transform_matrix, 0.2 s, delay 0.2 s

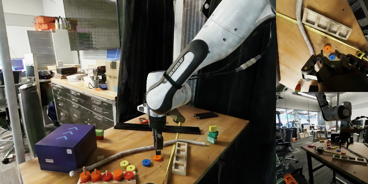R 535 -5 50, -1 0 -100, -76 66 1, 51. Camera 134 478 473, 71 -66 -25, -69 -72 -3
matrix: -0.656 -0.755 -0.011 0.535 -0.755 0.656 -0.003 -0.005 0.010 0.007 -1.000 0.050; gripper: 0.051

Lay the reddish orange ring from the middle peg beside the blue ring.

matrix: -0.656 -0.754 -0.001 0.535 -0.754 0.656 -0.001 -0.004 0.001 0.000 -1.000 0.102; gripper: 0.080
